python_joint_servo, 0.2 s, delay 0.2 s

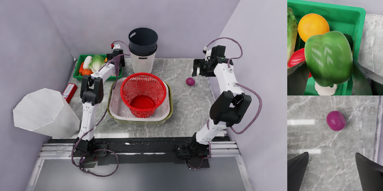R joints -13 102 93 -45 -7 -9, 434 -385 199, 60 0 -80, -2 -100 -1, 89. L joints -17 141 117 -11 -28 -10, 632 200 99, 82 25 -51, 23 -97 -12, 72. Camera -124 7 864, 51 -3 -86, -2 -100 2
right.servo_j([-0.222, 1.781, 1.624, -0.791, -0.116, -0.152])
right.gripper.move(0.089)
left.servo_j([-0.297, 2.454, 2.040, -0.194, -0.495, -0.175])
left.gripper.move(0.072)

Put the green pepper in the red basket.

right.servo_j([-0.222, 1.781, 1.624, -0.789, -0.116, -0.152])
right.gripper.move(0.090)
left.servo_j([-0.313, 2.151, 1.902, -0.268, -0.376, -0.122])
left.gripper.move(0.032)
